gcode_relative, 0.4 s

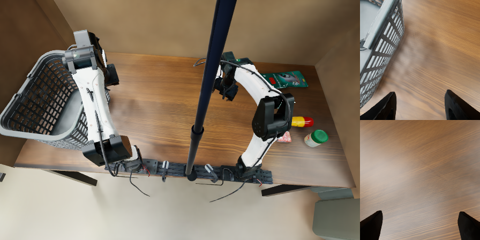R 361 -134 150, 19 5 -98, -41 -90 -12, 78. L 245 352 327, 42 18 -89, 40 -92 0, 46. Camera -188 46 881, 47 2 -88, 8 -100 2

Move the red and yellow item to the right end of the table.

T1 G91 G1 X-0.1 Y-0.2 Z-0.2 A0.1 B-0.2 C0.0 S77.9
T2 G91 G1 X0.0 Y0.0 Z0.0 A0.0 B0.0 C0.0 S46.3
